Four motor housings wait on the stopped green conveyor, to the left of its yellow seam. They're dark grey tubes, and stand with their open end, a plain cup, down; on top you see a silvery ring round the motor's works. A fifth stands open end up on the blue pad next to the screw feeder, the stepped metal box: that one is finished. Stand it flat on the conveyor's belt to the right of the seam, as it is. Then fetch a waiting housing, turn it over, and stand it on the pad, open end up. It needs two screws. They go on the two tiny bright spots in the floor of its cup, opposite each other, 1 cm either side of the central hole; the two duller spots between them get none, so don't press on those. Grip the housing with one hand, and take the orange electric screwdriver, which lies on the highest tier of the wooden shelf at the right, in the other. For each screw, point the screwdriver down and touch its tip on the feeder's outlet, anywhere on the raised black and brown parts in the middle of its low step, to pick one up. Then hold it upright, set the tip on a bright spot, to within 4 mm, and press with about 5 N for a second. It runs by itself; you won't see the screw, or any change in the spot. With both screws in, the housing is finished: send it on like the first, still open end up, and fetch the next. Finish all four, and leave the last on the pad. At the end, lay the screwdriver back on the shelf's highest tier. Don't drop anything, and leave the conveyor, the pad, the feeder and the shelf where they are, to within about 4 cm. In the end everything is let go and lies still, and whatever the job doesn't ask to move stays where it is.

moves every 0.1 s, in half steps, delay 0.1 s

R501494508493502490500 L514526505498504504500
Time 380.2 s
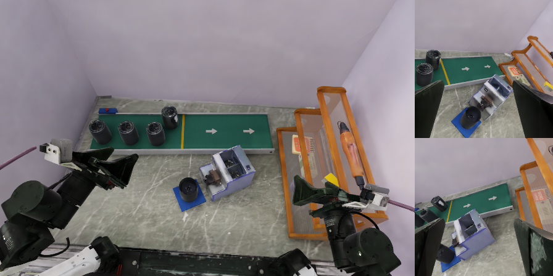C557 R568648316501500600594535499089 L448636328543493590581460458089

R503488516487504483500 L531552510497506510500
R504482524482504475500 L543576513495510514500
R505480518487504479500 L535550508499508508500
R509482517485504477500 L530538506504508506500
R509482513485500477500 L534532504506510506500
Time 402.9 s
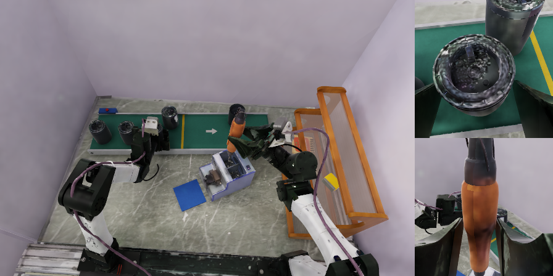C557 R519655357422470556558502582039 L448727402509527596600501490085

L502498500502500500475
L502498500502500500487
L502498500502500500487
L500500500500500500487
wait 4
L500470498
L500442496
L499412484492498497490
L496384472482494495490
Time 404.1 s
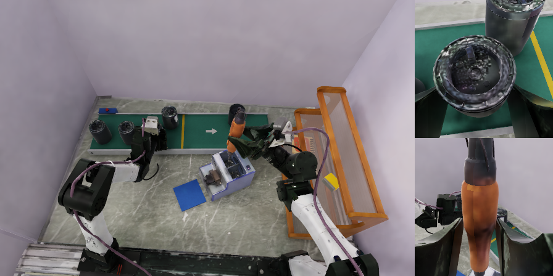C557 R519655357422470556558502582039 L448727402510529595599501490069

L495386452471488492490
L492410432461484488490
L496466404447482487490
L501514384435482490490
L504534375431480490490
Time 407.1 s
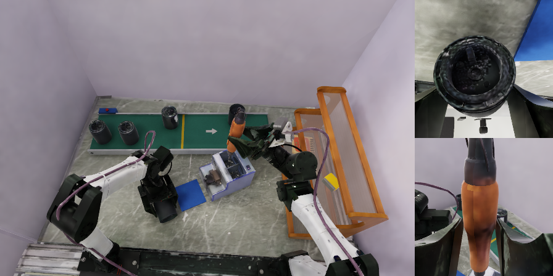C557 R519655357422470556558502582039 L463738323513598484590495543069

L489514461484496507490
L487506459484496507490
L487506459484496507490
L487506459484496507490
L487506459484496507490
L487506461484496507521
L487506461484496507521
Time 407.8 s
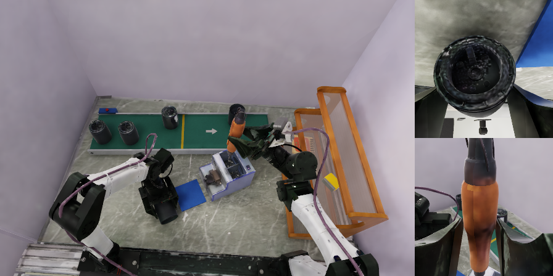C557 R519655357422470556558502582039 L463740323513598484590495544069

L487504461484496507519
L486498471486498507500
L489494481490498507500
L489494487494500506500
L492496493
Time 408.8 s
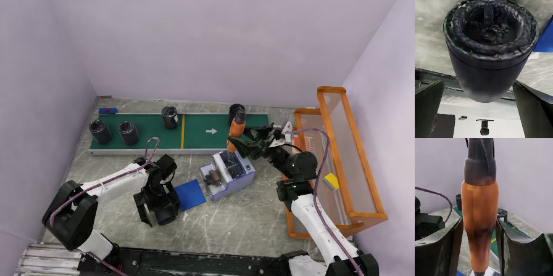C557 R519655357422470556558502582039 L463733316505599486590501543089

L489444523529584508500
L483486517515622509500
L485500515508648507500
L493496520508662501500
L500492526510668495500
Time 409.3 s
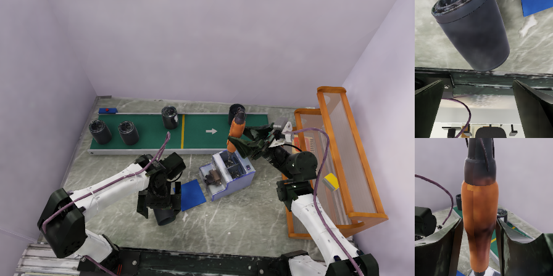C557 R519655357422470556558502582039 L462725316499600496600501503089

L500490528510670493500
L500492528510672493500
L504492530510672493500
L506492532508674494500
L508492532508674494500
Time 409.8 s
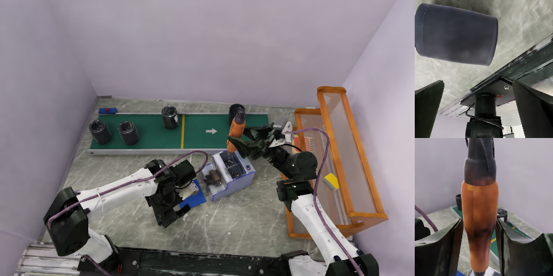C557 R519655357422470556558502582039 L461725314498600496552498414089

L508492530507674492500
L506492528505674492500
L506494524505674492500
L508494524506674494500
L509494519506674494500
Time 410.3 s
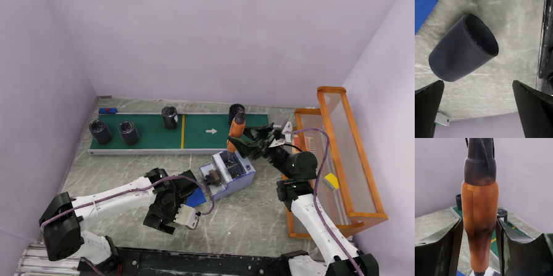C557 R519655357422470556558502582039 L460724316498600497467497406089

L511494517506630496500
L513494517506586496500
L513496515506548496500
L511498513506528498500
L509498511506516498500
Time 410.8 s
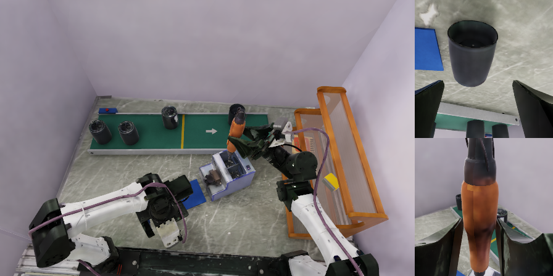C557 R519655357422470556558502582039 L460724318498600498414497449089

L509498509506512498500
L507498510504508496500
L506498508504504496500
L506498506
L504498504
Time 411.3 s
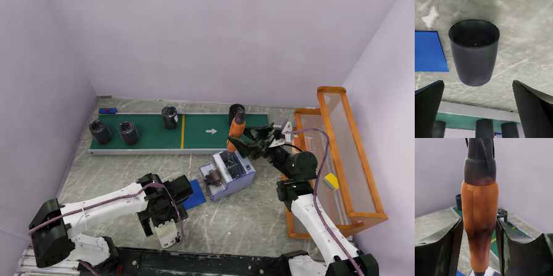C557 R519655357422470556558502582039 L461724318498600499411498455089

hold
hold
hold
L495518512510502505500
L492536527523506511500
L492556531527508514500
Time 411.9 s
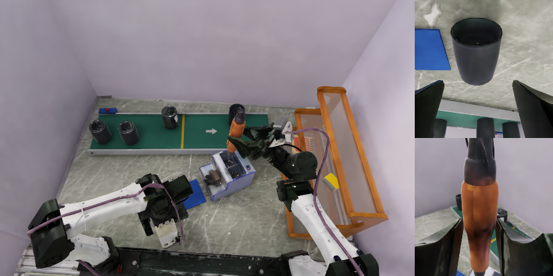C557 R519655357422470556558502582039 L460725319498600502410499456089

L498564530529510512500
L506562528522506507500
L510560523514504503500
L513548521510502499500
L515542515506502498500
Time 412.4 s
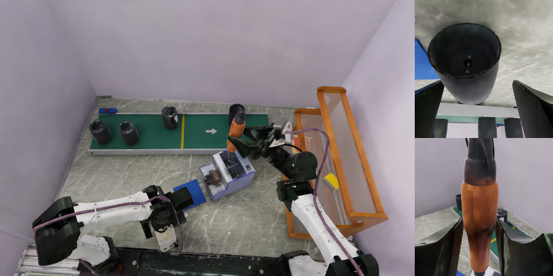C557 R519655357422470556558502582039 L458736322491599513409497459089

L511528511
L509518509
L506508508
L502506506
L498506504
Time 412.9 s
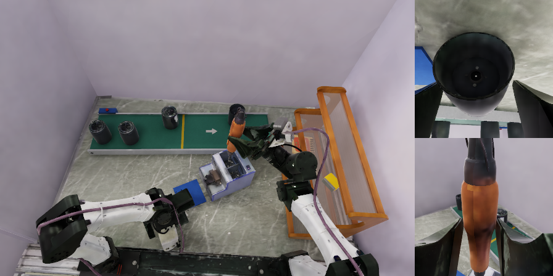C557 R519655357422470556558502582039 L460740323494599515409501459089

L498506502
L498506502500502504466
L500504502500500504466
L500500502500500502475
L500500502500500500487
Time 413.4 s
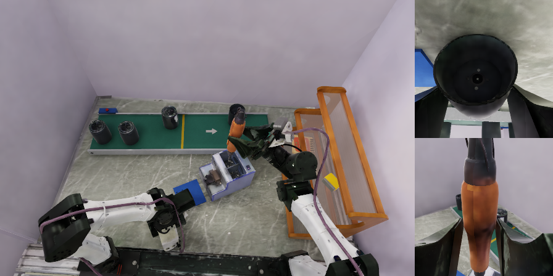C557 R519655357422470556558502582039 L460741323493599515409500460069

L500500502500500500487
L500500502500500500487
L502470502
L504440502
L504438502
L508430505499490488490
L504434504498482476490
L506436502496472466490
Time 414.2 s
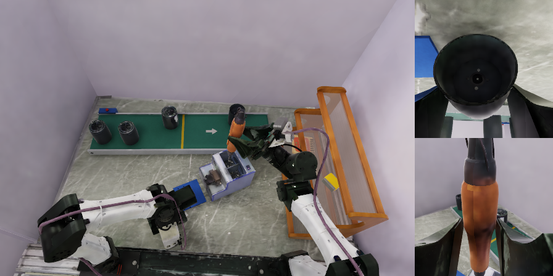C557 R519655357422470556558502582039 L461735324492599515409499460069

L512438503495464456490
L518442503493460450490
L522448501491460448490
L528448502493460446490
L534448504492460444490
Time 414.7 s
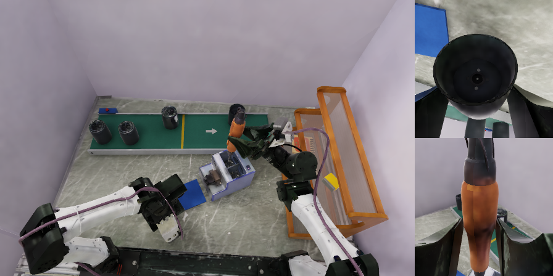C557 R519655357422470556558502582039 L460727325509599512419514443069

L541448507494458442490
L543448511494458440490
L547448513494458438490
L549450515494460438490
L549454515494460438490
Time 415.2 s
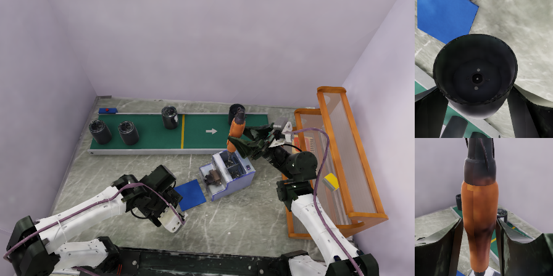C557 R519655357422470556558502582039 L462721327531594514440531426069

L549460515492460438490
L551462515492460438490
L555460519494460436490
L560456522496462434490
L560454526496462434490
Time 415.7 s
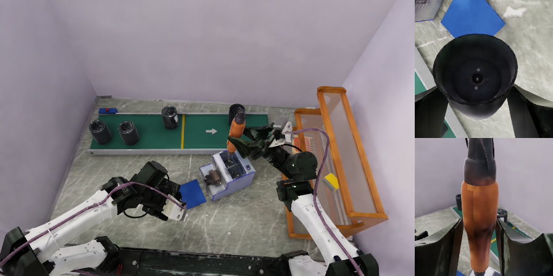C557 R519655357422470556558502582039 L466719329549584520469539413069

L560452530498462434490
L562450532498462432490
L564450532500462432490
L564446534500460430490
L564442536502460430490
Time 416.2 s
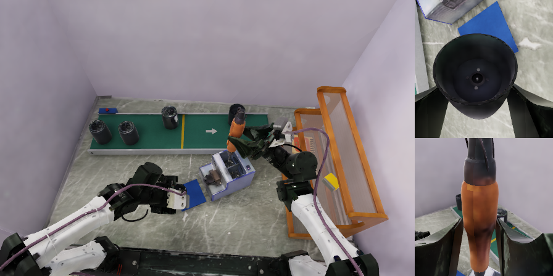C557 R519655357422470556558502582039 L471719332563571530500539408069

L563440538504460430490
L561438542506460430490
L561434542508460429490
L561432542509460427490
L561432544509458427490
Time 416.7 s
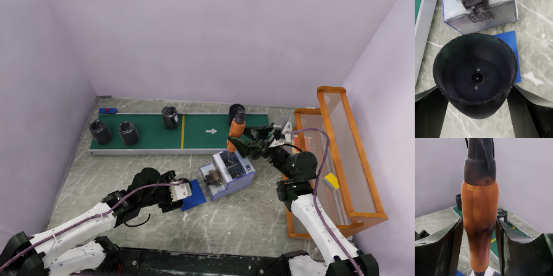C557 R519655357422470556558502582039 L477720336570556544532531410069

L559436544509458427490
L555438545507458427490
L551436543509458427490
L549434543511456425490
R481508481504508504490 L545438539514462429490
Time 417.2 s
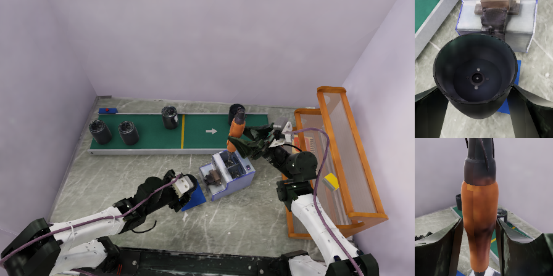C557 R519655357422470556558502582039 L483724340569541560558518421069

R460518462506514506490 L540446536514468435490
R442526446510522507490 L534448532514474441490
R453534449515528509490 L526458524517482447490
R476538467519536511490 L519470515517488453490
R497540488521540513490 L514476507517494459490
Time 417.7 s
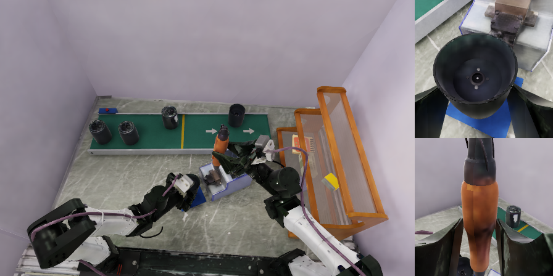C557 R507663347424469557559503581039 L486731343563532571573508432069

R510538501519536511490 L512470503518496463490
R512526507519528511490 L512464501518498467490
R516514505519520511490 L508472495514500473490
R514502499519514511490 L506478494511500477490
R510486493517508511490 L508478495509502479490
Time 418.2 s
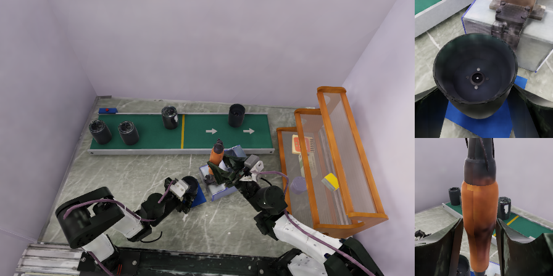C557 R506676346434467567571502571039 L485735343564522574575505434069

R505482492517504509490 L506482494505502484490
R505484492514502507490 L506484494503502486490
R503496492512500505490 L503488492503502488490
R501506492508500503490 L503490492501502490490
R499508492508498501490 L501494490501502490490
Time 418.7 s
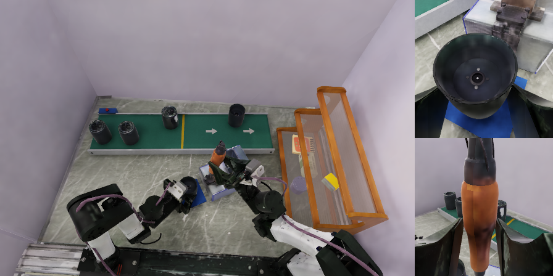C557 R507677346437462568573501568039 L485735343564517575575503434069

R499506490508498501490 L501496490501502492490
R499500490510498503490 L501498490499502492490
R499494490510498503490 L501498490500504494490
R499490490508498503490 L503498490498504494490
R499486490508498501490 L503498490
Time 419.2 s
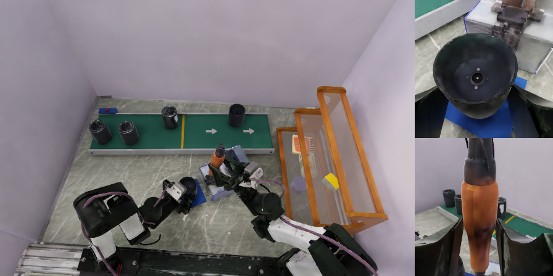C557 R507681346438462569574501568039 L484735343564515575576503435069

R499486490508496501490 L501498492
R499488490508496501490 L501498492
R499488490508496501490 L501498492
R499490492506498502490 L501498492
R500494494 L504498494
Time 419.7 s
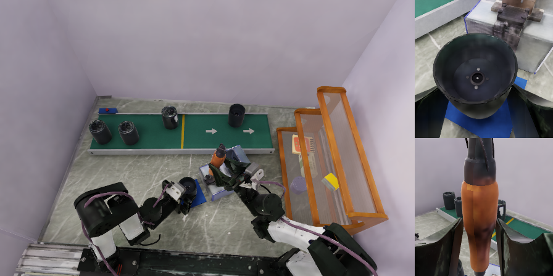C557 R507679346438460568574501567039 L484735342564515575576501435069

R498498496 L504498496
R498498496 L504498496
R498498496 L504498496
L504498498
L504498498
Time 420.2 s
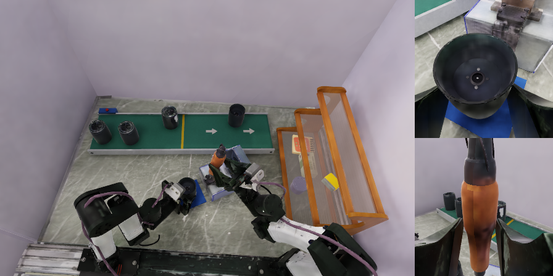C557 R507679345438460567574500568039 L484735342565515575576501435069

L504498498
L504498500
L504498500
L504498500
L504498500
L504498500
R498510504498500498490 L502498500
R495522508494500496490
R494534504492498495490
R496546500490498493490
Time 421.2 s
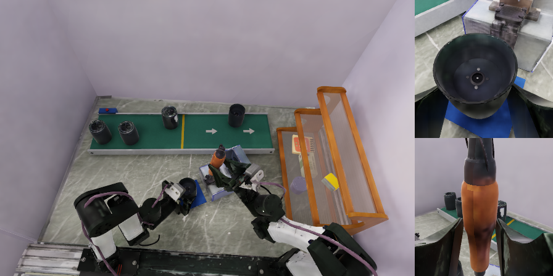C557 R507680345438460567573500568039 L484735342566515574575500434069

R500548494489498491490
R501542490492498493490
R500536494492498493490
R498534498490498493490
R494534500490498493490
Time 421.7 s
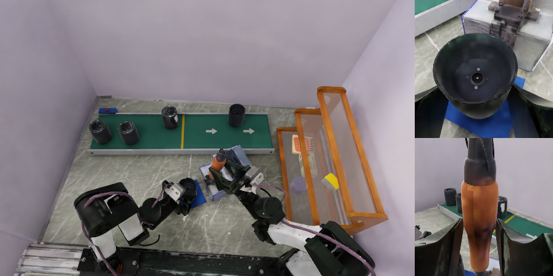C557 R507683344437461567573500568039 L484735342566515574575500434069

R494534502490498493490
R496504504496500496490
R498474506502500502490
R504446500508500507490
R510420495515500513490
R481414487515492513490
R449422481513484511490
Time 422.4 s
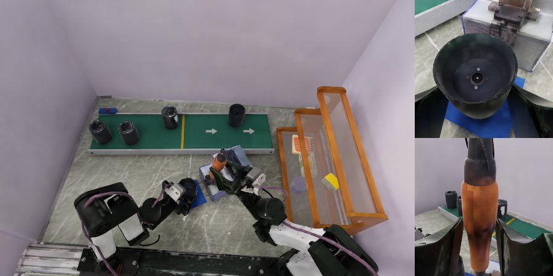C557 R508679343438458566573499569038 L484735342566515574575500433069

R443442488508484507490
R427470493502482502490
R422494505496484496490
R420498509494486496490
R435512514492490495490
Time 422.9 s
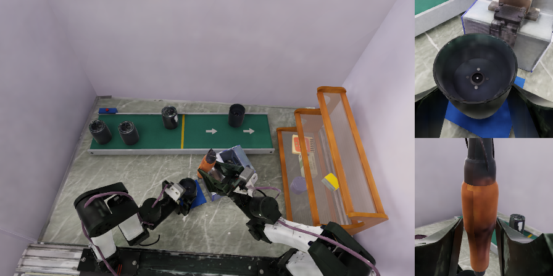C557 R497673338431454556564498577038 L484735342566515574575500433069

R457522521492496493490
R474530526490500493490
R478530525490502493490
R481520523492502495490
R483514521494502496490
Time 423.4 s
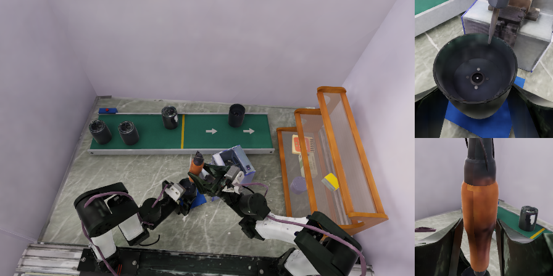C557 R490680339427460555560499580038 L484735342566515574575500433069

R483510519494502496490
R485504517
R485502517
R485502517496502498490
R485506519
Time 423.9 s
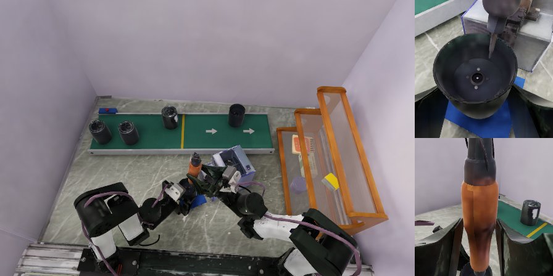C557 R489684339425464556560499580038 L484735342566515574575500433069

R485504519496502498490
R487496519
R489490517
R491484515
R491484515
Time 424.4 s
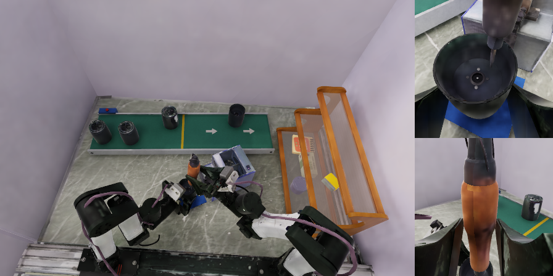C557 R488687340424467556560500580038 L484735342566515574575500433069

R491484515
R491484515
R491486515
R495496510
R499510508
R500514506494502496490
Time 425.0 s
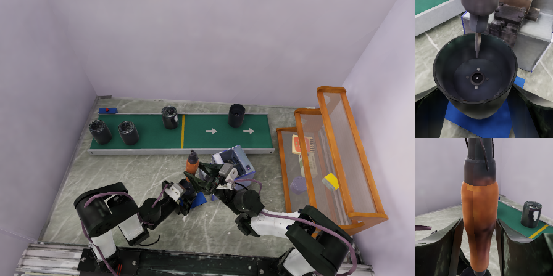C557 R486683341425464556560499580038 L484735342566515574575500433069

R500512504
R502506502
hold
R502496498
R502494498
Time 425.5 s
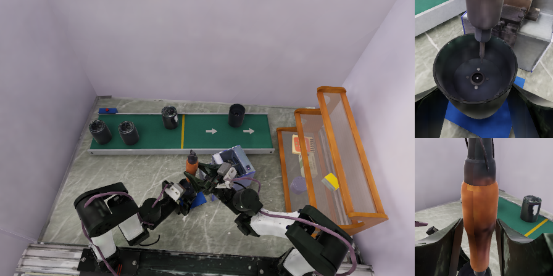C557 R486685342425467557561500579038 L484735342566515574575500433069

R502494498
R502496498
R502496498
R502496498
R502496498
R502496498
R498500500
R496506502500500498490
R496506504
R494510506
R491516509
R491516509
R492508506
R496494504
R498490502
